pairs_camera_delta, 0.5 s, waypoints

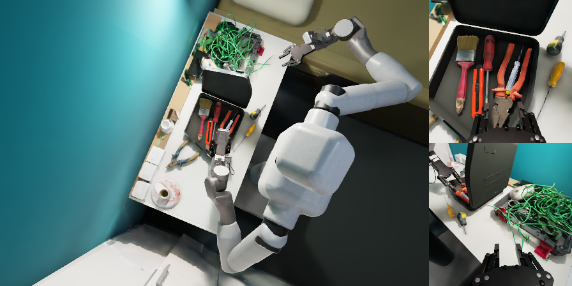R 296 -354 1311, -82 35 46, -33 -94 12, 30. L 28 -7 1357, 7 -54 84, 99 13 0, 51. Camera 1397, 0 -12 -99

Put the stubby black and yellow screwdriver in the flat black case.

R: position x=+0 y=+0 z=+0 rotation rx=+0.1 ry=-0.1 rz=-0.1 grip=-1 | L: position x=+44 y=-34 z=-26 rotation rx=-1.0 ry=-3.0 rz=+13.8 grip=+1
